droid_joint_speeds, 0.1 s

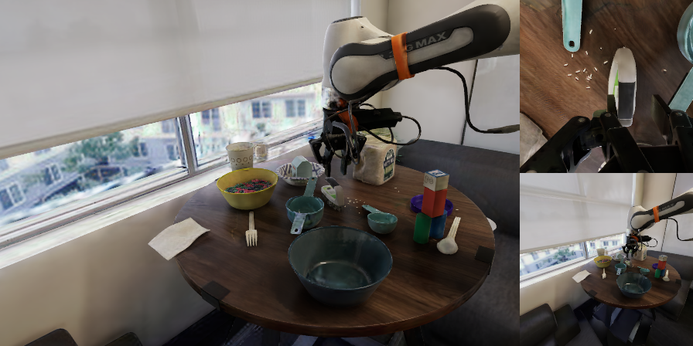R joints 6 25 -8 -83 0 113 33, 711 -21 104, 10 -6 -99, 55 83 1, 38. Camera 292 604 423, 69 -61 -39, -69 -72 -9

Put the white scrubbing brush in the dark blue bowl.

[0.03, 0.01, -0.01, -0.14, -0.10, 0.21, 0.08, 0.57]
